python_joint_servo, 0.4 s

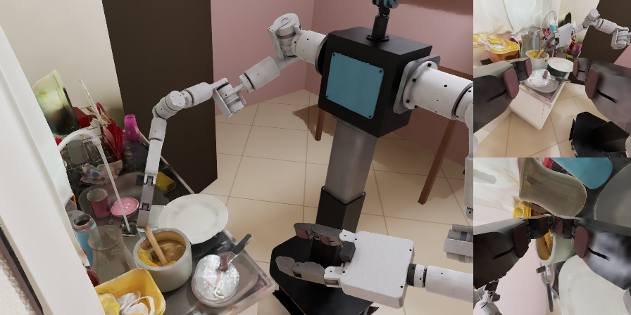R joints 153 -77 43 48 88 -44 -156, 839 -120 134, 53 72 -45, -3 -52 -86, 20. L joints -101 -67 75 -108 -91 86 44, 569 271 238, 39 -88 -28, -89 -44 13, 101. Torso joints 333. Base. Camera 1034 709 945, -46 -68 -56, -83 56 0
right.servo_j([2.664, -1.347, 0.742, 0.841, 1.537, -0.767, -2.719])
right.gripper.move(0.020)
left.servo_j([-1.768, -1.167, 1.301, -1.883, -1.580, 1.506, 0.761])
left.gripper.move(0.101)
torso.move(0.333)
base.move(0.000, 0.000, 0.000)

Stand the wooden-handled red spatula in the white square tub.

right.gripper.move(0.016)
